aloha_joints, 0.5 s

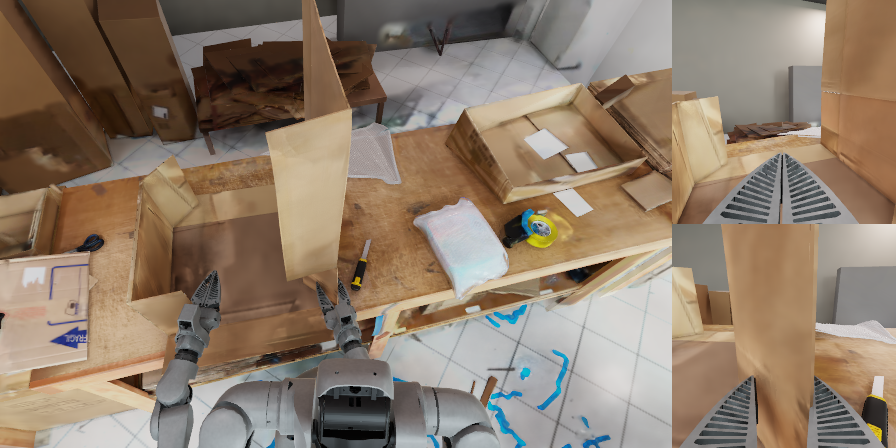R joints -91 1 -30 -125 -20 -10 -3, 438 66 101, 92 34 -21, 35 -94 0, 60. L joints 120 9 -46 -150 -42 6 -16, 375 399 269, 99 -5 -14, -5 -100 -2, 0. Camera -106 42 1309, 55 0 -84, 3 -100 2
[2.098, 0.153, -0.795, -2.619, -0.731, 0.109, -0.282, 0.00, -1.594, 0.023, -0.526, -2.180, -0.345, -0.176, -0.058, 0.50]

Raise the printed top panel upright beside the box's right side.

[2.107, 0.083, -0.718, -2.575, -0.629, 0.099, -0.342, 0.00, -1.594, 0.023, -0.526, -2.180, -0.345, -0.176, -0.058, 0.50]
